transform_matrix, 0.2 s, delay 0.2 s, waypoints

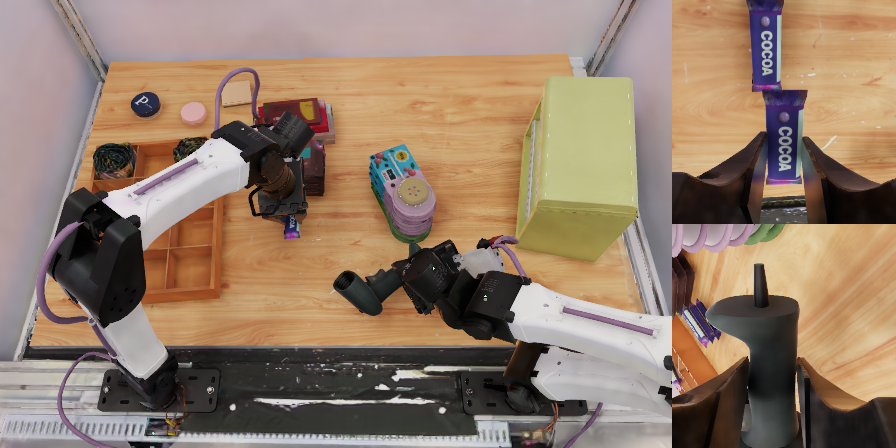R 186 -114 83, 70 16 -70, -58 -44 -68, 35. L 286 86 109, 31 -9 -95, 5 -99 11, 25. Camera -187 -27 936, 48 3 -88, 1 -100 -3
right matrix: 0.417 -0.584 0.697 0.186 -0.882 -0.445 0.156 -0.114 0.219 -0.679 -0.700 0.083; gripper: 0.035
left matrix: 0.951 0.047 0.307 0.286 0.078 -0.993 -0.088 0.086 0.301 0.107 -0.948 0.109; gripper: 0.025

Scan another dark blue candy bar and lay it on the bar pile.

right matrix: 0.414 -0.584 0.698 0.187 -0.884 -0.442 0.155 -0.114 0.218 -0.681 -0.699 0.083; gripper: 0.000
left matrix: 0.913 0.028 0.407 0.332 0.024 -1.000 0.015 0.096 0.407 -0.004 -0.913 0.087; gripper: 0.014
